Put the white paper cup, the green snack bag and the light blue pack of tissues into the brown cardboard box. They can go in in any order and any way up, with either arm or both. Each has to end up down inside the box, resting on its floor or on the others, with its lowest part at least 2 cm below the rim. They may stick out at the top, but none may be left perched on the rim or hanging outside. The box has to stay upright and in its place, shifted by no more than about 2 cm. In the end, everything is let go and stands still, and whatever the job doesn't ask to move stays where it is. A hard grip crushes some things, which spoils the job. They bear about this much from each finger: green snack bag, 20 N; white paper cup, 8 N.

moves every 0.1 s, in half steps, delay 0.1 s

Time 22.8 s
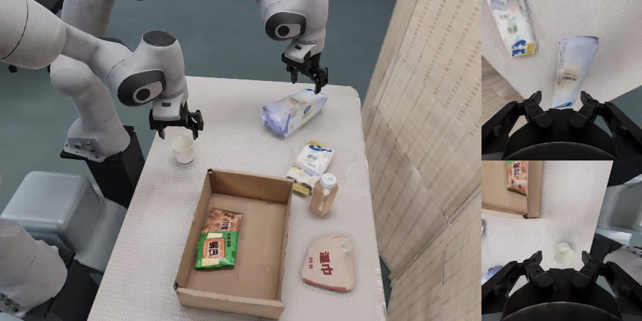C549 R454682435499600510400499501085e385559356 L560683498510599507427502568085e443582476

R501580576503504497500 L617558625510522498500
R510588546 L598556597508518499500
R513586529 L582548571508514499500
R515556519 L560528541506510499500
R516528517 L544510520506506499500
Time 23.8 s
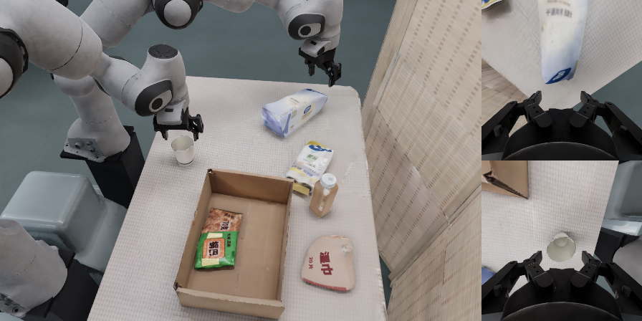C549 R454696445500599511400499503085e399564362 L576693517512599509435501576085e456602484

R503504501 L509500500
L504502500
hold
hold
hold
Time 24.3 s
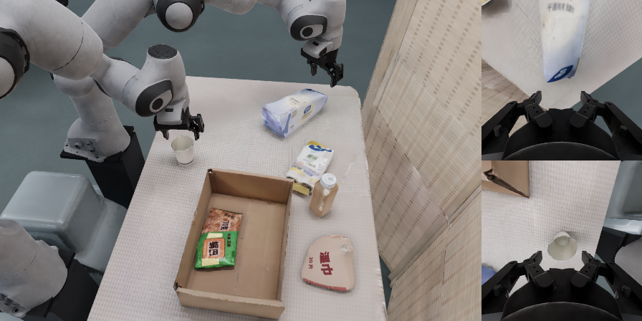C549 R454696445500599512400500504085e399565362 L577693516512599510436500577085e456603484

hold
hold
hold
hold
hold
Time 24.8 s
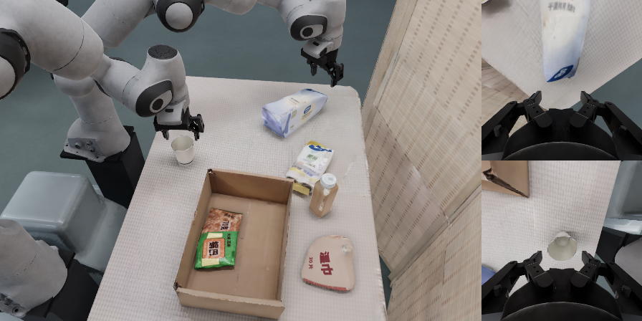C549 R454697445500599512400500503085e400565362 L577693517512599510435500576085e456604483

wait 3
R500508500 L498508486498510501500
R498518501 L496518471498520501500
R498528501 L497542473498518501500
R498536501 L495564478497514499500
R498542501 L492572488499510498500
R498544501 L490572493500508496500
R498544501 L483552492499508494500
